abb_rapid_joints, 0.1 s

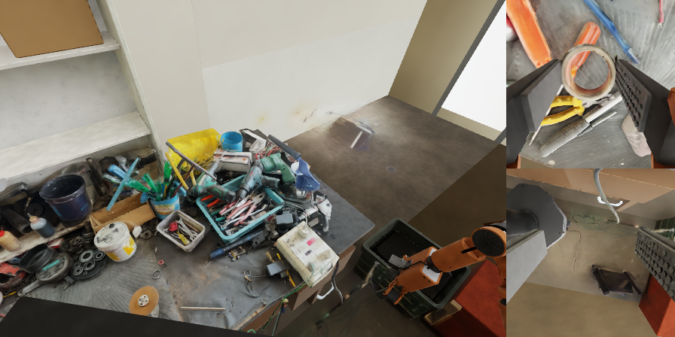R joints 121 -64 -99 -105 43 119 -31, 365 -319 173, 12 16 -98, 81 -59 0, 73. L joints -71 -72 15 -112 -29 115 -17, 23 761 138, 8 6 -99, 97 -25 6, 47. Torso joints 356. Base. Head 8 44. Camera 55 10 874, 72 10 -69, 14 -99 0
T_ROB_R: MoveAbsJ [121.0,-64.2,-99.1,-104.9,43.1,119.1,-31.0], vmax, fine, tool0;
T_ROB_R: g_MoveTo 72.6;
T_ROB_L: MoveAbsJ [-71.4,-72.3,15.2,-111.6,-28.9,115.4,-17.0], vmax, fine, tool0;
T_ROB_L: g_MoveTo 46.6;
Set_torso [355.7];
Set_base [0.0,0.0,0.0];
Set_head [7.9,44.0];

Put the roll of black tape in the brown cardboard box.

T_ROB_L: MoveAbsJ [-76.0,-72.7,21.8,-114.4,-25.9,116.8,-21.0], vmax, fine, tool0;
T_ROB_L: g_MoveTo 1.2;
Set_head [7.9,43.9];
